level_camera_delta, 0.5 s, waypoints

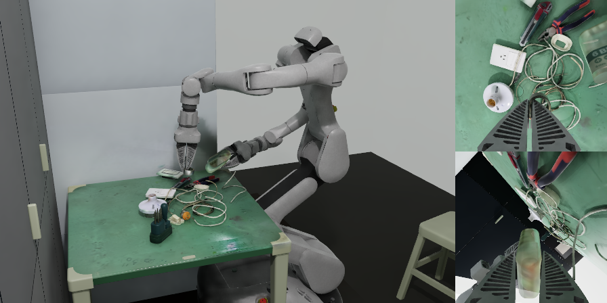R -33 742 1906, -65 2 -76, 54 71 -45, 49. L -173 708 1742, -10 99 -6, 98 11 17, 5. Camera 877, 0 34 94, 100 0 0

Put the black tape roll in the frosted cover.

R500500500500500500491 L606468532500471482497
